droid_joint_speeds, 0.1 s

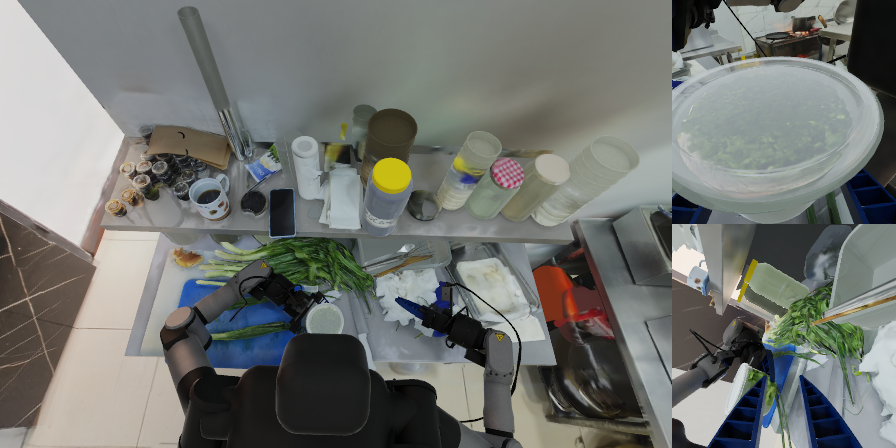R joints 20 -49 -23 -107 47 -71 64, 301 -248 186, 48 86 -18, 36 -38 -85, 31. L joints -47 45 -53 -84 -46 -77 10, 231 -13 112, -56 -79 -26, -82 58 0, 89. Camera 43 -39 1222, 45 0 -89, 2 -100 1

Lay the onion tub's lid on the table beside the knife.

[-0.83, 0.01, 0.87, 0.44, -0.12, -0.27, 0.47, 0.70, 0.00, 0.00, 0.00, 0.00, 0.00, 0.00, 0.00, 0.52]
